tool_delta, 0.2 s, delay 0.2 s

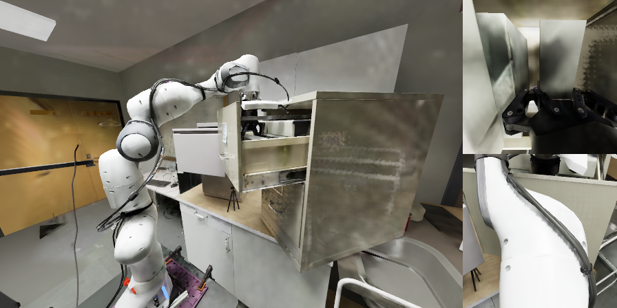R 78 105 625, -1 100 0, -97 -1 -24, 56. Camera 686, -1 23 97, 100 4 0

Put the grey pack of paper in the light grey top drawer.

R499493397529500498461
